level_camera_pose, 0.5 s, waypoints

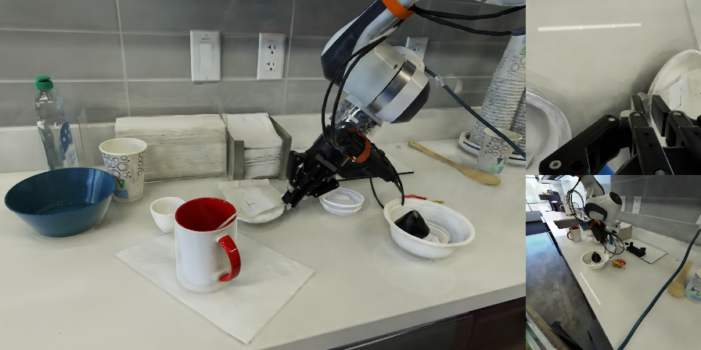R 81 368 622, -55 82 -17, -78 -58 -24, 11. Camera 401, 3 45 89, 100 -6 0
R520592406445582483422442476011

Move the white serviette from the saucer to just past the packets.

R521586405445582483422443476000
